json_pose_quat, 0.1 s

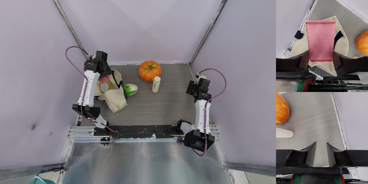R 268 -390 200, 73 -19 -65, -26 -97 -1, 39. L 343 294 311, 53 35 -78, 53 -85 -2, 81. Camera -170 16 951, 50 2 -87, -1 -100 -3
{"right": {"position": [0.268, -0.390, 0.200], "rotation": [0.051, 0.900, -0.122, 0.415], "gripper": 0.039}, "left": {"position": [0.343, 0.294, 0.311], "rotation": [0.102, -0.907, -0.254, -0.319], "gripper": 0.081}}

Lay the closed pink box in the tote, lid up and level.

{"right": {"rotation": [0.052, 0.900, -0.121, 0.416], "gripper": 0.040}, "left": {"position": [0.341, 0.295, 0.317], "rotation": [0.098, -0.905, -0.256, -0.327], "gripper": 0.077}}
